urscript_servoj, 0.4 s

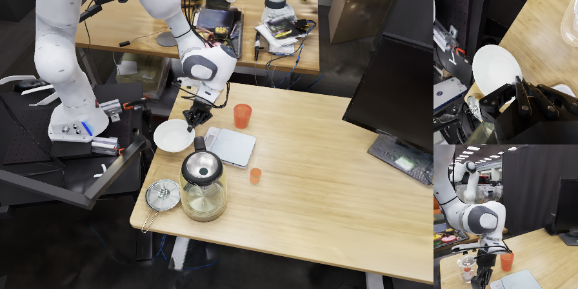R joints 11 24 -15 -134 -7 132 68, 389 -76 53, -44 -17 -88, 82 33 -47, 6. Camera 382 -863 974, 8 60 -79, 99 -13 1
servoj([0.1836, 0.4240, -0.2537, -2.3321, -0.1158, 2.3046, 1.1929])
rq_move(239)

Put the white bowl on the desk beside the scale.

servoj([0.1919, 0.4008, -0.2631, -2.3580, -0.1268, 2.3134, 1.2054])
rq_move(254)
